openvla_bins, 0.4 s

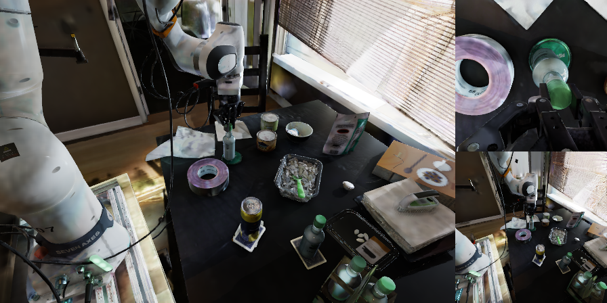R 6 -92 837, 1 76 65, 72 -46 52, 26. Camera 647, -3 -75 -66

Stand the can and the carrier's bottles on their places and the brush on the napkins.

128 127 129 128 128 129 0
